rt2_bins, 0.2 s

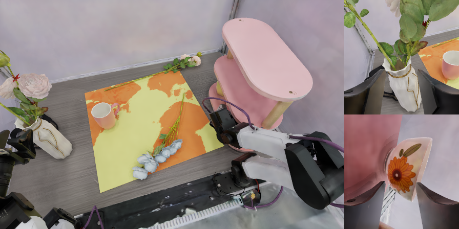R 171 -433 74, 41 -82 -41, 17 -37 91, 50. L 238 343 285, 99 -14 10, -11 -97 -20, 49. Camera -124 -3 736, 55 -15 -82, -28 -96 0

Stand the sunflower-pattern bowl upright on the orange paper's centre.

0 128 128 127 128 128 127 107 128 128 128 128 128 128 108
